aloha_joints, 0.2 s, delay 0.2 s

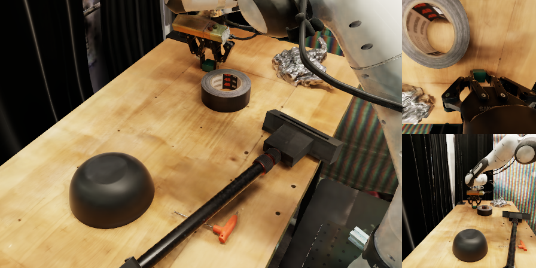R joints 2 42 -37 -93 29 127 37, 608 -328 15, 1 0 -100, 99 14 1, 34. Camera 77 490 639, 42 -61 -67, -83 -56 0
[0.034, 0.730, -0.642, -1.627, 0.515, 2.211, 0.640, 0.42]

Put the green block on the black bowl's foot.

[0.076, 0.646, -0.673, -1.654, 0.469, 2.157, 0.638, 0.00]
